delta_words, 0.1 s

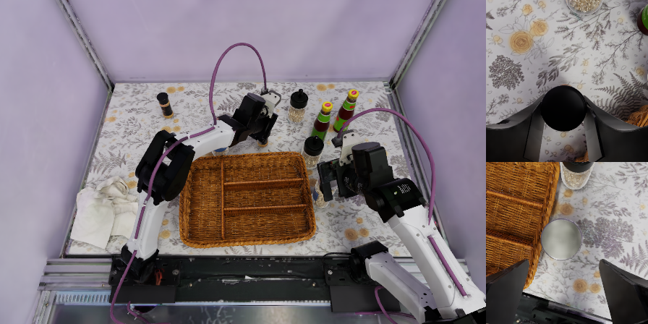R 238 771 388, -21 73 65, 95 0 31, 85. L 50 873 642, 47 64 61, 80 0 -61, 40. Camera 953, -2 86 51, 100 2 0

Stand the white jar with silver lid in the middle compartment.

L up 47 tipaway 0 close 40
